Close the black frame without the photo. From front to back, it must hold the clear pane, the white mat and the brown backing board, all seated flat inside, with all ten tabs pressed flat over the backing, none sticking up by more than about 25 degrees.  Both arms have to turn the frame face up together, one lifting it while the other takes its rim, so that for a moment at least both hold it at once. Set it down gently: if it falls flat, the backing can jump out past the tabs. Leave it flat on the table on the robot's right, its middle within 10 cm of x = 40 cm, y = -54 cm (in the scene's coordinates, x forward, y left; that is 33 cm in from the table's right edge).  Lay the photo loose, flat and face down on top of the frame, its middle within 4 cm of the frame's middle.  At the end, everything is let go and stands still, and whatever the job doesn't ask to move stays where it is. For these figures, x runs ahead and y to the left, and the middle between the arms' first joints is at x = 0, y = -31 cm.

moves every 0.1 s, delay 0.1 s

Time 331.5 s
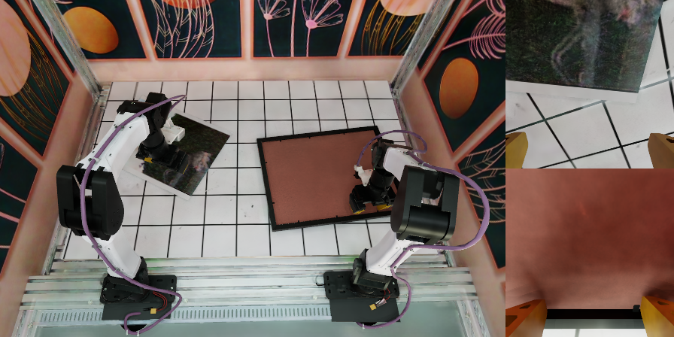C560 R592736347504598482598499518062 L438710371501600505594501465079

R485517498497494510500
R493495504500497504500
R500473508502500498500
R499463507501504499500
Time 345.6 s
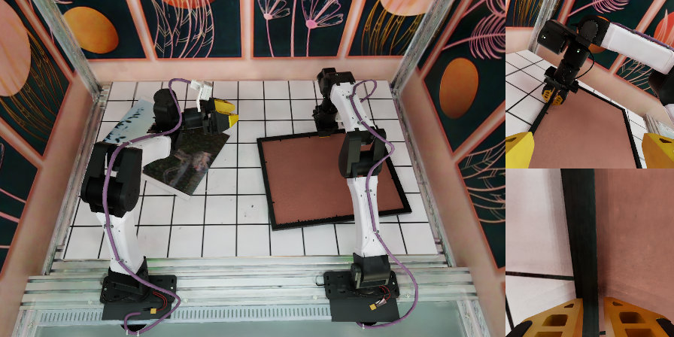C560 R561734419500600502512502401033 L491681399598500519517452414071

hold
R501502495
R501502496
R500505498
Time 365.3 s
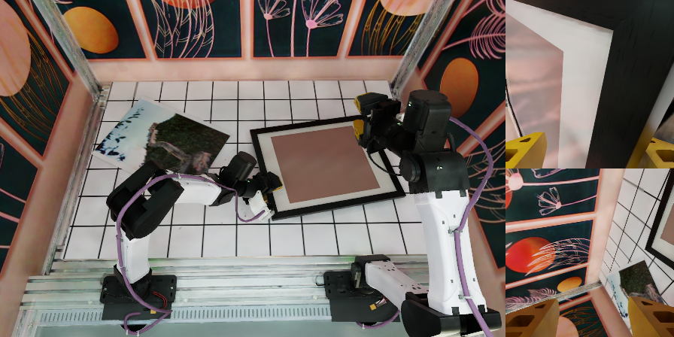C560 R559644369468544584515590458045 L519732362572566521440575473053

L479503485494501514500
L478502484494501514500
L476501483494501514500
L477500485494501513500
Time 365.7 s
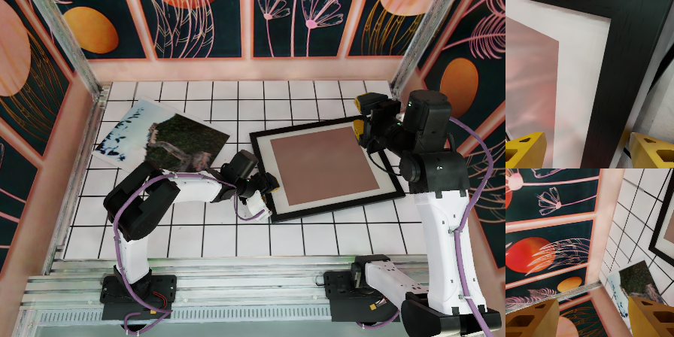C560 R559644369468544584515590458045 L516733361565573519433568469053

L479502485495501512500
L477506484494502512500
L476507484494502511500
L476505484494502511500
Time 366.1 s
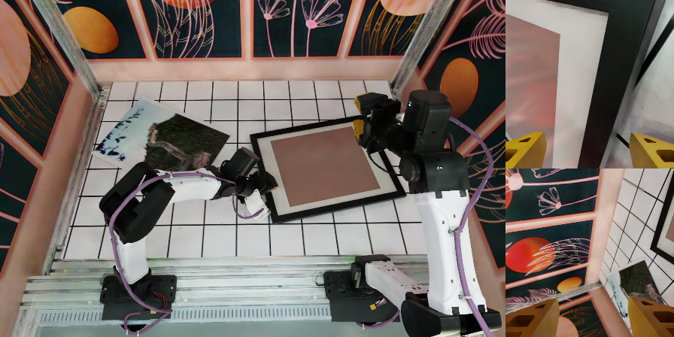C560 R559644369468544584515590458045 L514732360561577517430563468053

L477503485495502510500
L477502486495501510500
L479503487496501508500
L481503488496501508500
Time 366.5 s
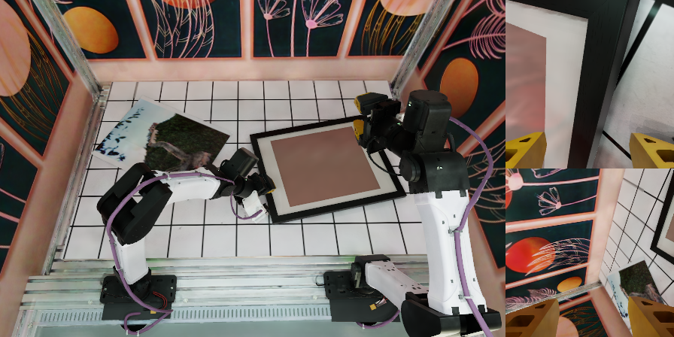C560 R559644369468544584515590458045 L512732359558580516427560467053

L483503489496501507500
L483504489496501507500
L484503490496501506500
L485503490497501506500
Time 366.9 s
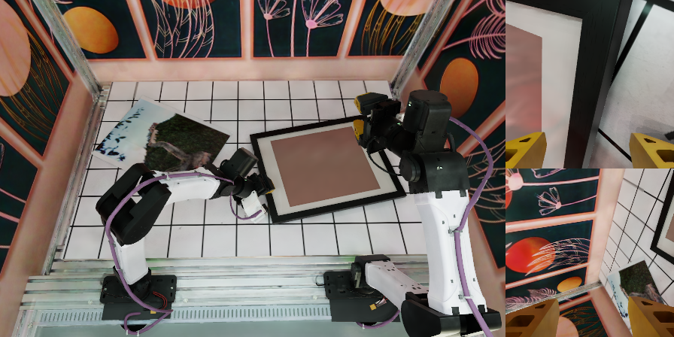C560 R559644369468544584515590458045 L511732358557580516426559467053

L486503491497501505500
L488505491497501504500
L490508492496500504500
L492509493496500503500
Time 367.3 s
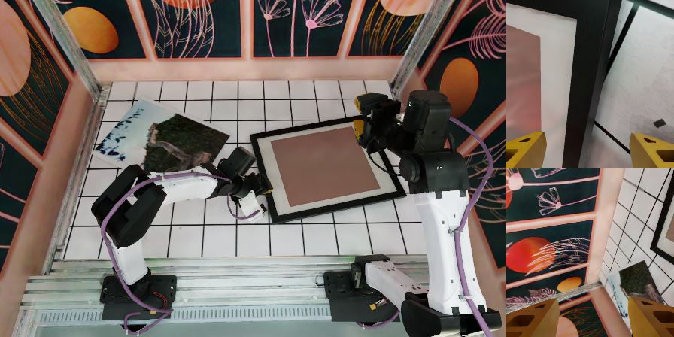C560 R559644369468544584515590458045 L509731357556582515425557467053

L495508494497500502500
L497506496
L498505497
L499503498
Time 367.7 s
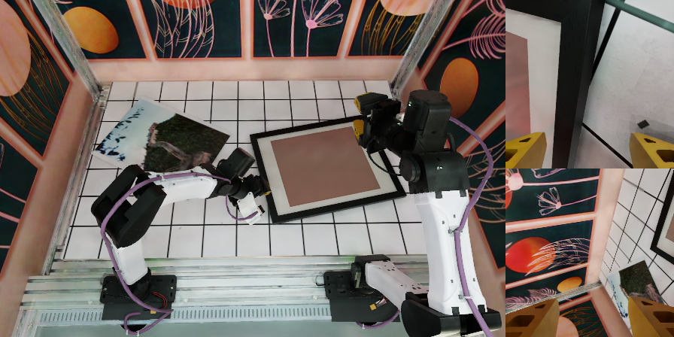C560 R559644369468544584515590458045 L508732356554583513424555466053

L500502499
hold
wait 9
R489509505500496496500 L496493500498495500500
R477517509501493491500 L489486500495490499500
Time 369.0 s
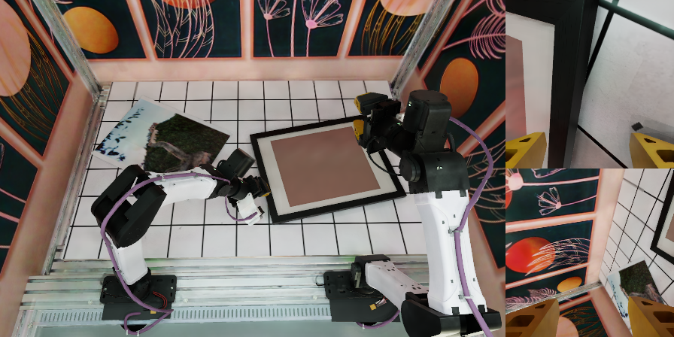C560 R559645369468544584515590458045 L507733356554583513424555466053

R469523513502490488500 L484480500493486499500
R467524517504490486500 L480475498491483499505
R470523521506491485500 L479475496490481500505
R471521521507491485500 L478479494488481501500
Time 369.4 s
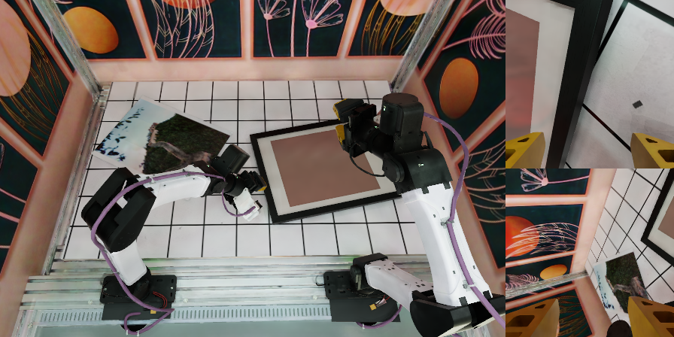C560 R547654371461549578531587461045 L503726357555582517430555455058

R470520521508491485506 L473483494488481503500
R469520521508490485506 L469485496489481504500
R469520520508490485500 L469485497490482504500
R468520521508490485500 L462489499492483507500
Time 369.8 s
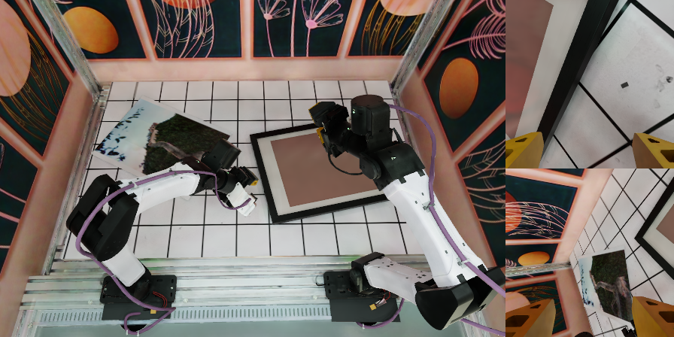C560 R537662375458551575546583470050 L497721357552584517439551439058

R467521520508489485500 L456494501493483510500
R468520520508489485500 L453497502494485512500
R469521519508489486500 L450500502496486514496
R469521518508490486500 L448502502497488515500
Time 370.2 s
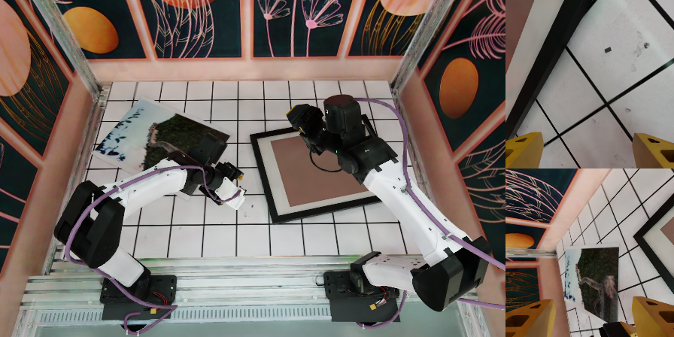C560 R527669380455553572560578480050 L485719359544588519444543429057

R468522517508489486500 L446503502497489515500
R476516514507492489500 L457504500498492513500
R476517514507492489506 L457505498498493514500
R474517515507491489506 L454505497498494515500
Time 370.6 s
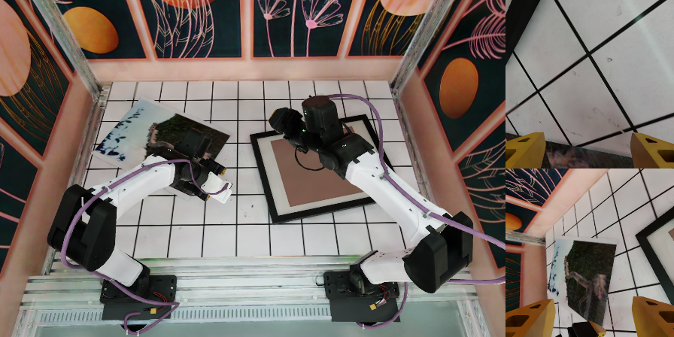C560 R518675383454554570569572491053 L473720362534591522449538423055

R468521516507489488500 L447505500498493517500
R475517514506491490500 L456503499498494514500
R474512515507491491500 L456504497498495515493
R472507516509490491500 L454504497497495515493
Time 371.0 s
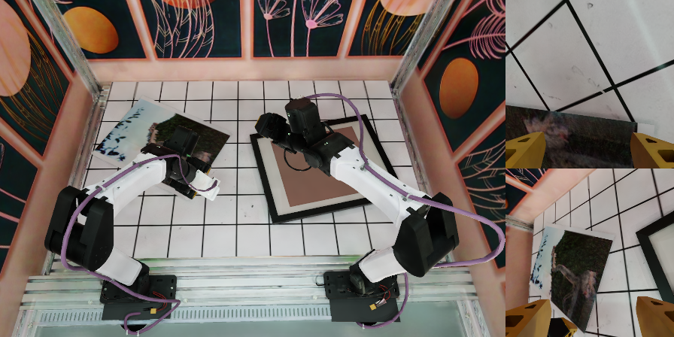C560 R511684386452558566577564499056 L461721364523594524452532419052

R465511518510488490500 L447504499497494517500
R471506515509491492500 L457503497497495515500
R471505516509491492500 L457503497497496515500
R470504517510490492500 L455503497497495515500
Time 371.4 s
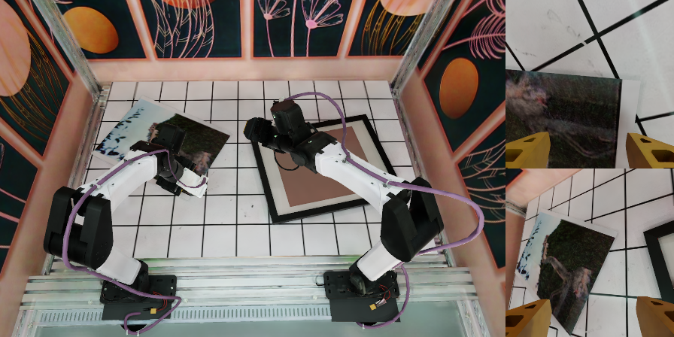C560 R504691388451560563582556510056 L449722366512596524455527415049

R464507520511488491500 L447504499496493517500
R471507516508491492500 L457504497496495515500
R471510515508490492506 L458505496495496515493
R468509516509489492506 L456507497495495516493
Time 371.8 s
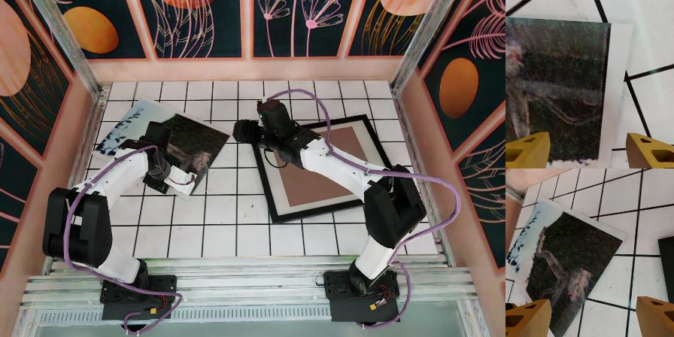C560 R496695392449561561585549522058 L437722368501597526459524412046

R463512518510487491500 L448508499494494517500
R470510513508490492500 L460508498494496515500
R469512513508489492500 L469511500494497513500
R466513514509487491500 L476513504495498512500
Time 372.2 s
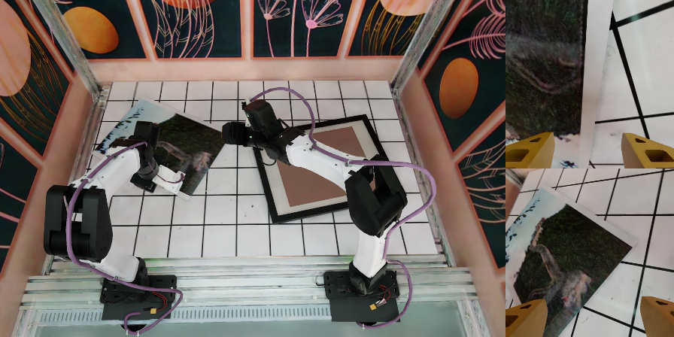C560 R488700396448562559585540533061 L426725368490597523463518409042

R462514517509486491500 L476515507496497511500
R459521515509485490500 L482518512498498509500
R459524514509484489500 L490519516500499508500
R461522513509484489500 L495520516501500506500
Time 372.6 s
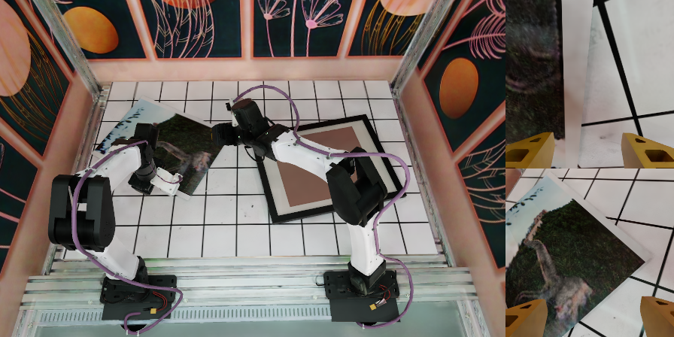C560 R478706401447562557584529546061 L422731369485597518465511407042

R460523513509484489506 L496516513501500506500
R460525512508483489506 L497511510501500505500
R462527509507484489500 L497508506500500505500
R463533507506483487500 L496508503499500505500
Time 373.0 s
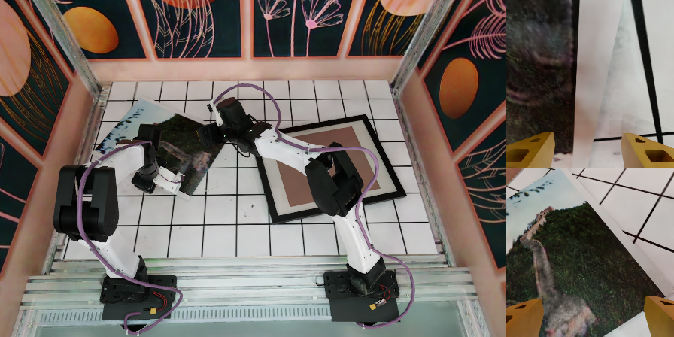C560 R467711407444560556578517560067 L421735373485597519465513407042

R463537505505482486500 L496508501499500505500
R466536504504483487500 L496508500498500505500
R471543501503485488500 L496509499498500505500
R476550498502486488500 L496511497497500505500
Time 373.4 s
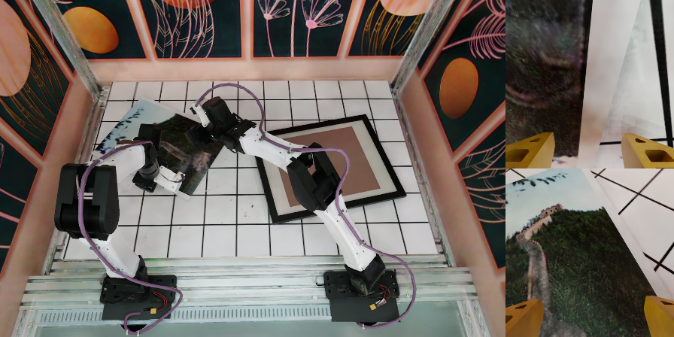C560 R457718411442561554570505571067 L422736374485597520465514407042

R483542496500490491500 L496510497497500505500
R489546493498492493500 L496508496497500505500
R494547491497495495500 L496507496497500505500
R496546491496496495500 L496506496497500505500
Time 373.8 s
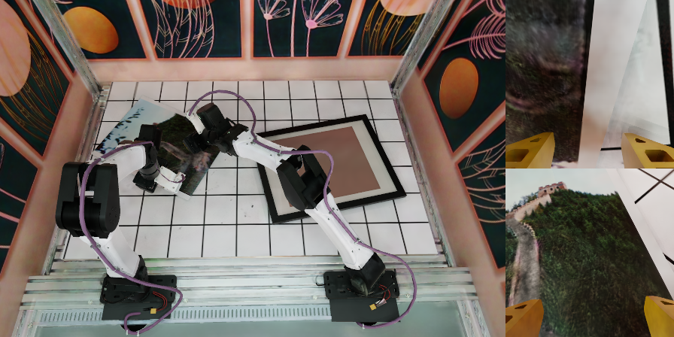C560 R454727412443564551566500575067 L422737374485597520465514407042

R499549489495497495500 L496506496497500505500
R499544489495497495500 L496506496497500505500
R500543488495497495500 L497505496498500504500
R500539489495497495500 L499503497498500503500
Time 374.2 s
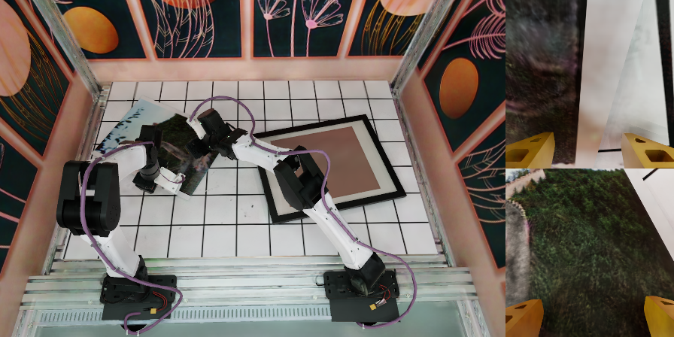C560 R455734411444567549566499575067 L421737374482597519464512407042

R500539488495497495500 L499503497
R500536489495497496500 L500503497
R500537488495497495500 L500503498
R500535488495497495500 L500503499
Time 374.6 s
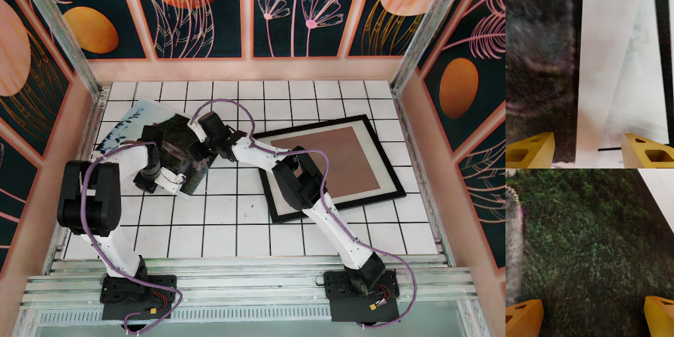C560 R455737410446569548566499576067 L421737374480596519464511407042

R500535489495498496500 L500503499
R501537488494498495500 L500503499
R502540487494498494500 L500502499
R503543486493498494500 L500502499
R503543486493498494500 L500502499
R503542486493498494500 L500503499
R503542486493498494500 L500503499
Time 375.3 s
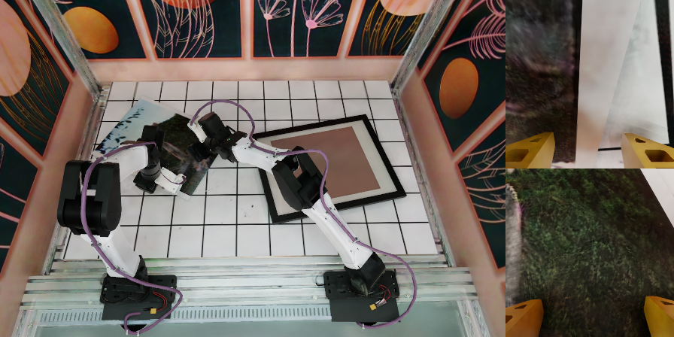C560 R455738410445568548565499576067 L421737374480596519464511407042

R503543486493498494500 L500502499
R504542486493498493500 L500502499
R506541485492498492500 L500503499
R508541484491498491500 L500502499
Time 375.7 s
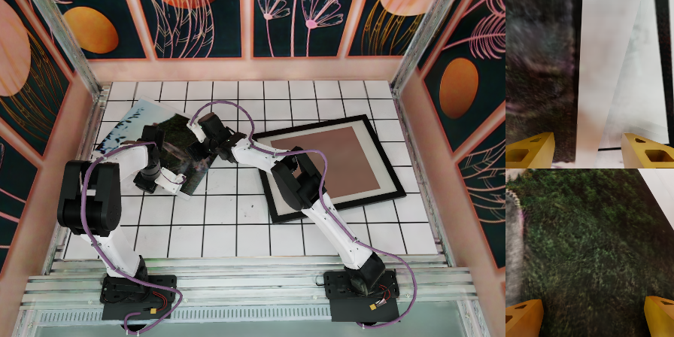C560 R454738411443566549565499576067 L421737374480596519464511407042

R508541484491498491500 L500502499
R508541484491498491500 L500502499
R508541484491498491500 L501502502
R509541484491498491500 L502502504
R508541484491498491500 L504502507
R508541484491498491500 L506501509
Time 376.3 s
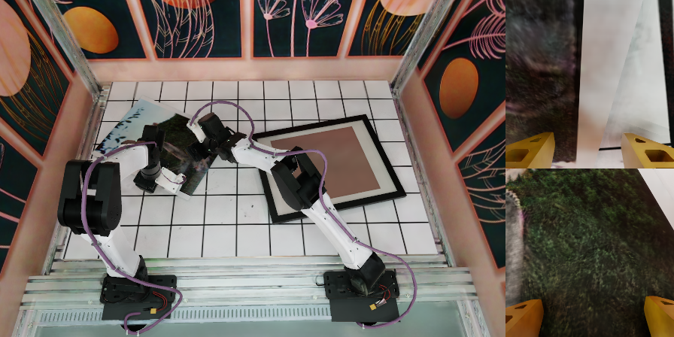C560 R454738411443566549565499576067 L421737374479596519463510408042

R509541484491498491500 L507501510
R509541484491498491500 L508500510500499497500
R509541484491498491500 L509500511502499496500
R508541484491498491500 L509499512504500495500
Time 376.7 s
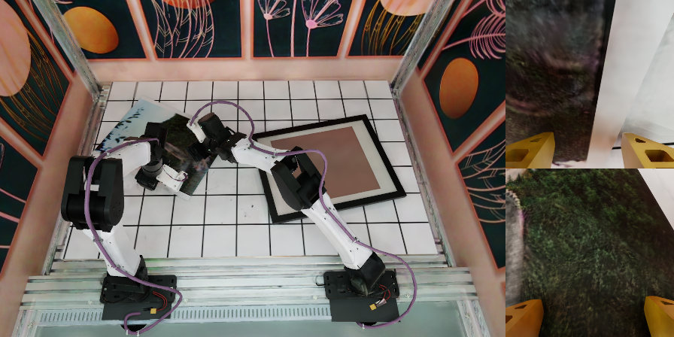C560 R454738411443566549565499576067 L421737377477596519463509408042

R509541484491498491500 L509499510504500495500
R508541484491498491500 L510498512504500495500
R508541484491498491500 L511497514505500495500
R509541484491498491500 L512496517506500495500
R508541484491498491500 L513495520507500494500
R508541484491498491500 L513495521507500494500
R509541484491498491500 L513495521507500494500
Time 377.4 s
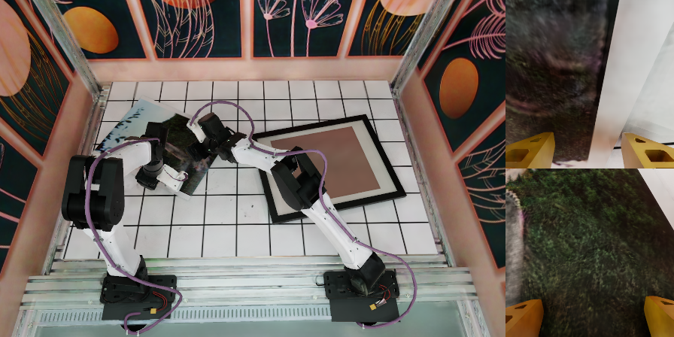C560 R454738411443566549565499576067 L421737377477595519463509408042

R509541484491498491500 L513495521507500494500
R509541483491498491500 L514495520507500493500
R509541483491498491500 L513495520507500493500
R509539483491498491500 L513495519507500493500
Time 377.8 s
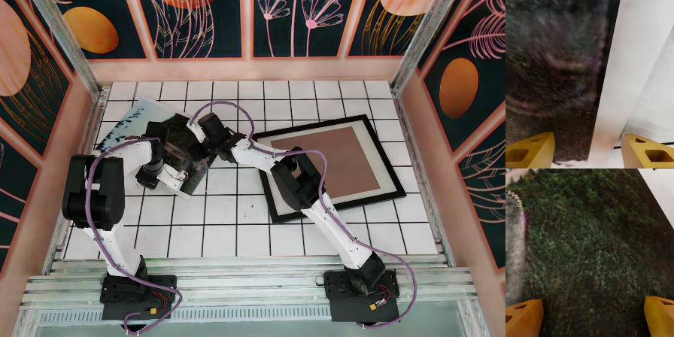C560 R453738411443565550565499576067 L421737377476595519463509408042

R509540483491499491500 L514495519507500493500
R509540483491499491500 L514495519507500493500
R509540483491498491500 L513495519507500493500
R509540483491498491500 L515494521507500493500
R509540483491499491500 L516494523507500493500
R510540483491499491500 L516492525508500493500
R510540483490499490500 L516491525509500493500
R510540482490499490500 L516490525510500493500
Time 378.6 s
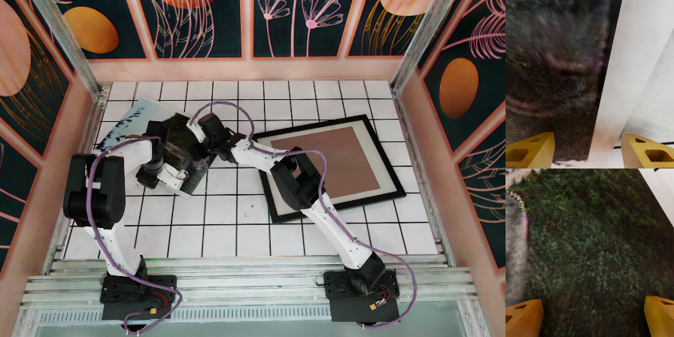C560 R453737412442565550565499576067 L421737378476595518463508407042

R511540482490499490500 L516488526511501493500
R511540482490499490500 L515484528513501492500
R511540482490499490500 L515481530515501492500
R511540482490499490500 L515478531518501491500
R511540482490499490500 L516475532521501490500
R511540482490499490500 L517474532524502488500
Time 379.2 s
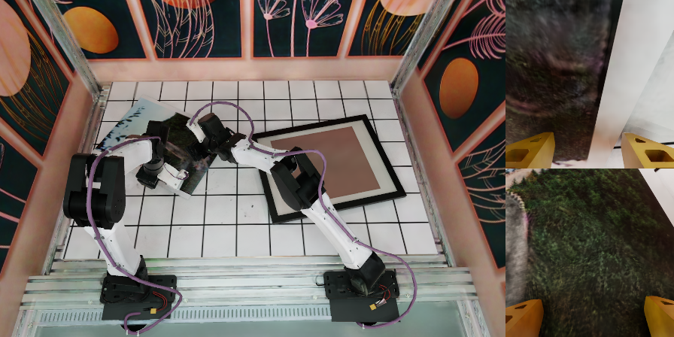C560 R453737412442565550565499576067 L421737378476595519463510407042

R511540482490499490500 L518472532526502487500
R511540482490499490500 L518470533529503484500
R511540482490499490500 L519468533530505482500
R511540482490499490500 L520466533532508478500
